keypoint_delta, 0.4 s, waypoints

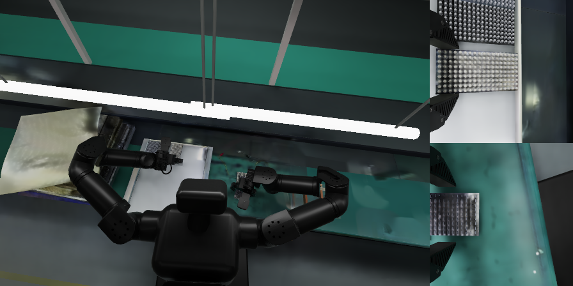R 179 1227 424, 1 99 12, -95 -3 32, 81. L -217 1232 618, 6 91 41, 99 0 -14, 67. Camera 1260, 2 86 51, 100 -2 0

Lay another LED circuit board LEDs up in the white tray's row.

R500514501497499502506500499 L501511501492500501509500499
